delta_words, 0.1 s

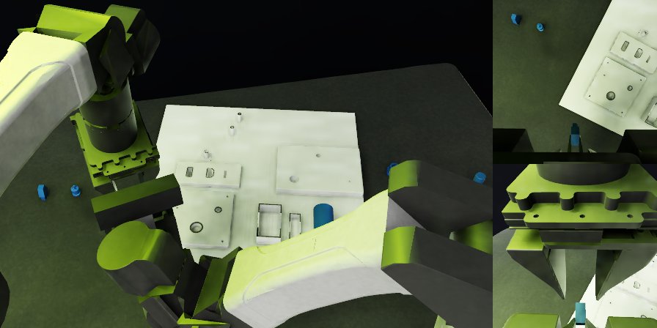R -146 588 401, -38 24 89, 92 0 39, 9. L -152 534 416, -9 97 21, 92 0 39, 31. Camera 717, 0 75 66, 100 0 0

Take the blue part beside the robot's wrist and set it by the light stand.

R right 1 down 3 tipright 1 close 9 L right 0 tipaway 0 open 1
